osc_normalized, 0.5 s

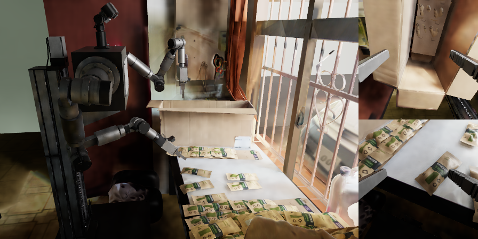R 328 31 94, 67 26 -69, 37 -93 1, 92. L 397 405 312, 1 -1 -100, -1 -100 1, 92. Camera 167 -1147 717, 13 93 -34, 99 -14 0

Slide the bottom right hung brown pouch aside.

[0.025, 0.771, -0.196, 0.010, 0.037, 0.161, -1.00, 0.000, 0.000, 0.000, 0.000, 0.000, 0.000, -1.00]
